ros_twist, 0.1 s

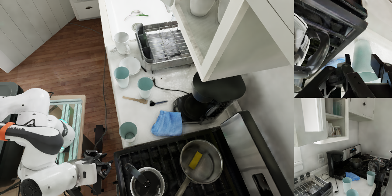R 306 -185 163, 46 34 -82, -66 75 -5, 40. Camera 457 -324 1017, 4 45 -89, 100 -7 1

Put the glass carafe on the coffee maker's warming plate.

twist: {linear: {x: 0.043, y: -0.073, z: -0.021}, angular: {x: 0.27, y: -0.23, z: 0.12}}
gripper: {position: 0.039}
